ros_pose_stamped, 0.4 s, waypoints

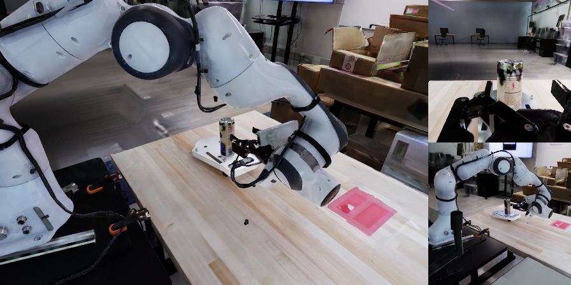R 584 -55 152, 6 100 2, 100 -6 3, 87. Camera 89 -610 560, 49 70 -52, 82 -57 0
pose: {position: {x: 0.5841, y: -0.0551, z: 0.1521}, orientation: {x: -0.503, y: -0.485, z: -0.528, w: 0.483}}
gripper: {position: 0.0868}

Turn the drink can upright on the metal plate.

pose: {position: {x: 0.5771, y: -0.0568, z: 0.1500}, orientation: {x: -0.499, y: -0.493, z: -0.504, w: 0.505}}
gripper: {position: 0.0870}
